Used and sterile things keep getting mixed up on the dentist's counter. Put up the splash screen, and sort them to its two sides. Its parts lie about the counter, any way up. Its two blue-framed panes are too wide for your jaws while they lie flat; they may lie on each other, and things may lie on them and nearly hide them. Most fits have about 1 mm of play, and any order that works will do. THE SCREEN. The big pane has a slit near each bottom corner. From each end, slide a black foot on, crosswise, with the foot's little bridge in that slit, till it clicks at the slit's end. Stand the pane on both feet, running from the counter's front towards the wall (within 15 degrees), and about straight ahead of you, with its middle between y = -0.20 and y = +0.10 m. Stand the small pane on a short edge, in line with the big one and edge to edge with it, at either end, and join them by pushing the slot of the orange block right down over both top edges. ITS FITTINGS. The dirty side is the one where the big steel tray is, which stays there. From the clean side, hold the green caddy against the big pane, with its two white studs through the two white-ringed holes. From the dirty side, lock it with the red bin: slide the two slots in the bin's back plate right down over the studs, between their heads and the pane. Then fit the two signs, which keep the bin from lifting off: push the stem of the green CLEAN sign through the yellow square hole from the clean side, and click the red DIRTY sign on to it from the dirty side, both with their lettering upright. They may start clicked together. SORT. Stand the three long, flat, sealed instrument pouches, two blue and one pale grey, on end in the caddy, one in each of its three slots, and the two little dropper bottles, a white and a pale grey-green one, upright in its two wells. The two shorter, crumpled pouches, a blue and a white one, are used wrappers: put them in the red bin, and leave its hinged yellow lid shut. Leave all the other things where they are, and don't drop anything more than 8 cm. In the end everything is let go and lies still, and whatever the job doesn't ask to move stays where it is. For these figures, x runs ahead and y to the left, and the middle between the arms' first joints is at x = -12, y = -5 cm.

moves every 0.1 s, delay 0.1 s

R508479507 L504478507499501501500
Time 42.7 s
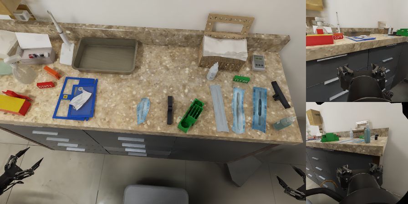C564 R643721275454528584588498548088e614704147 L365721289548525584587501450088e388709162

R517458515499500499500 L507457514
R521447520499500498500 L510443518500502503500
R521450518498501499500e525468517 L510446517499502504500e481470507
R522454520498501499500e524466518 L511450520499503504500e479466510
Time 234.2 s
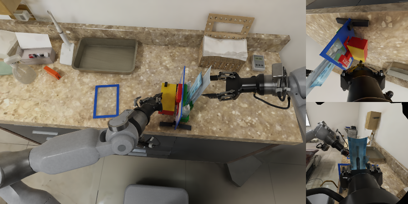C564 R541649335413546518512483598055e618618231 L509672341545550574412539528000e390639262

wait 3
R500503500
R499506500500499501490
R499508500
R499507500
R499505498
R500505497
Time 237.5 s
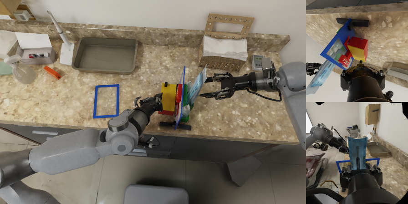C564 R540658339412546509509499600055e616623241 L509672341545550574412539528000e391639262

R501508500e506507499
R501507500e506507499
R500505500
R499506500
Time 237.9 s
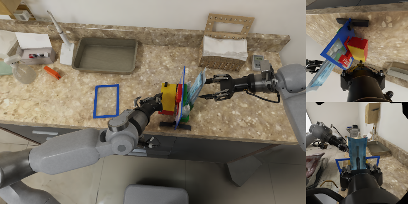C564 R541661339412546509510499600055e617625241 L509672341545550574412539528000e391639262

R500506500
R500506500
R500507500
R500507500
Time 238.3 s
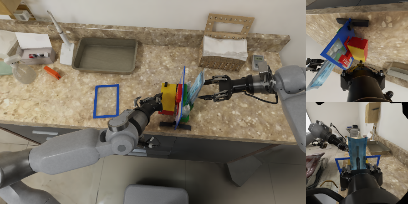C564 R540663339412546509509499600055e617625241 L509672341545550574412539528000e391639262

R501507500
R501508500
R501507500e505507499
R501507500e506507499
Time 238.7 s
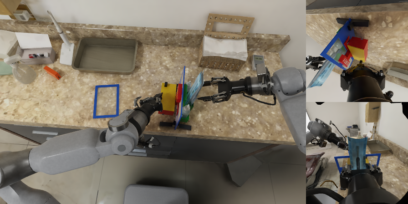C564 R540665339412546509509499600055e618626241 L509672341545550574412539528000e391639262

R500506500
R499506500
R500506500
R500507500
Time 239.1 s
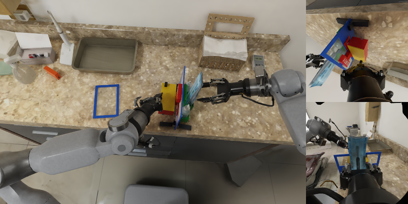C564 R540668339412546509510499600055e619628242 L509672341545550574412539528000e391639262

R500506500
R501504500500500501514
R501502500501500501512
R501500500501501500510
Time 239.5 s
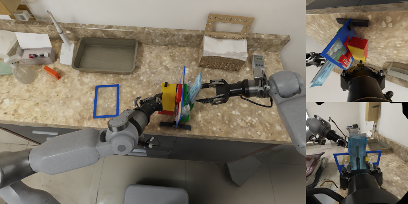C564 R540670339412546509509499600060e619629242 L509672341545550574412539528000e391639262

hold
hold
hold
hold
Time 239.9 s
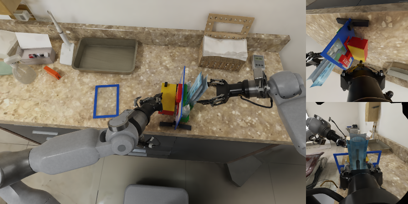C564 R540669339412546510510498599066e620629241 L509672341545550574412539528000e391639262

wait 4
R513493499 L491501504496496500500
R527487497 L482501508493492499500
R524488501 L486497508495494498500
R517494489503499497500 L486497508495494498500
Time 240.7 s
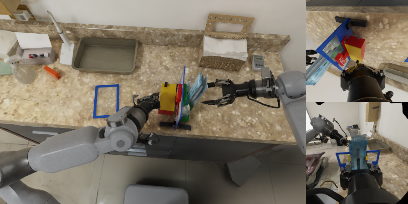C564 R546667338412546509510498600066e621629239 L505672342541554573411541520000e391639262

R514498473505496494500 L480499510493491499500
R509497479504496496500 L485498508495493499500
R503502476504496495500 L489497507496495499500e501504503
R502506469505495493500 L487499507495494499500e501505504
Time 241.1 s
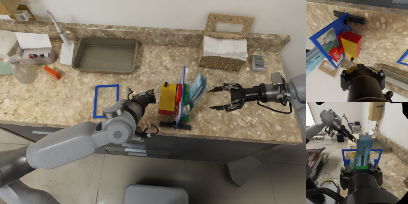C564 R551667330415551509506493600066e624628232 L499672345535560572410543508000e391638262

R501504463506494493500 L485500508494493498500
R499503476504496495500 L491501505496496499500
R499503476505496495500 L490500506496495499500
R502506470506494493500 L486501506494493499500
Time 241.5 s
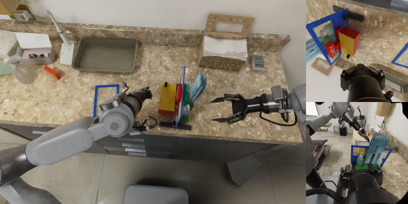C564 R552669318419559508499485599066e628629222 L494672348530564570410544498000e392638263

R501505466506494493500 L484499508495493498500
R499507466508493491500 L483498510494492498500
R498508464509492489500 L479500510492491498500
R497505474506494492500 L485498509495493499500
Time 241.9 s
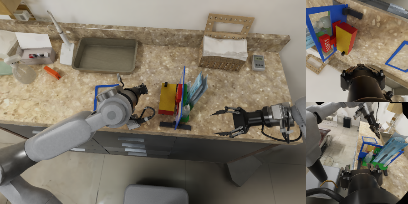C564 R553672305427568508488476596066e631631212 L488672351524570567412545484000e393637263

R496506476506494492500 L484499509495493499500e504490498
R498510472509492489500 L480501509492491498500e506487498
R495509470511490488495 L473499513491488498500
R494510472510490487495 L474499513491488498500
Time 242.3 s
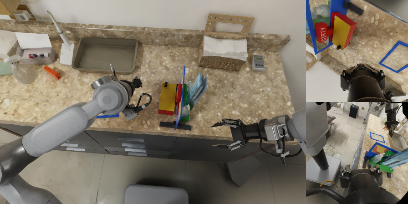C564 R553676295437577509474468591066e633634205 L481672354519577561416545470000e395634263

R493511475510491487494e498495483 L476499513491489498500
R493510477511491487500e497492483 L475500513491489498500e510486501
R493511480510490486500 L475500513491489498500e511483499
R492511482510490486500 L473499513492489499500
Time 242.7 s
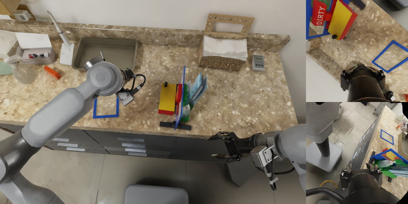C564 R551681286451586515457462582060e633633198 L472672358512584553423541452000e398631265

R491512485510490486495 L474500513491489499500
R490511487509489486495 L475502512491489498500
R490512489509489486494e485473491 L476506513491489498500e515488504
R490512492509490486500e482470490 L475510512491489498500e517487504
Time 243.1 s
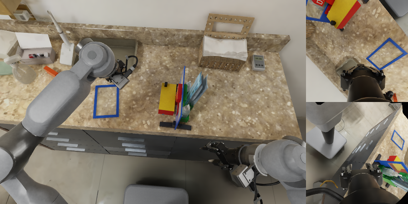C564 R547685281467592521438462568055e631629196 L463672363507590543432536436000e403628267

R490513494508490486495 L473511512492489500500
R488513496508489486500 L474515511492489499500
R487513500508489485500 L478524511491490498500
R487513502507489485500e473467507 L477529510491490498500e514501511
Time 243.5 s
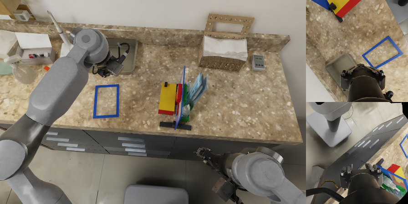C564 R544690280480594528424467556051e624619194 L455675367504594534442530424000e408625269

R487512506507490487500 L478532509492491499500e513502510
R487512509508491488500 L477532509493491500500
R491508505506494492500 L485524506495494500500
R491508507506494492495 L486526505495494500500
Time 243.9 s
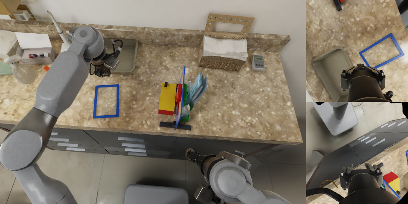C564 R538695283494592538411477540050e613606199 L447688371502597523453521414000e414627274

R488508515509493490495 L485529507494493499500e513506512
R490508510506495491500 L486526505494494499500e514502509
R489508514507494491500 L489512503498497501500
R484508524511492490500 L496502501
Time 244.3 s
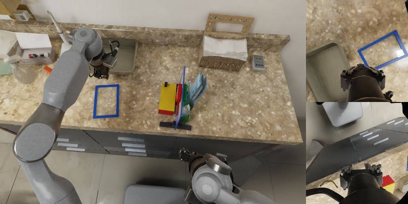C564 R535697288500589546406484531046e605599202 L443697373502599516459516410000e418630277

R483511524511492490500
R486509521509494491500 Le507491498
R489507517507495492500 L498501500e509489497
R493504510504497496500e486496514 L495500500
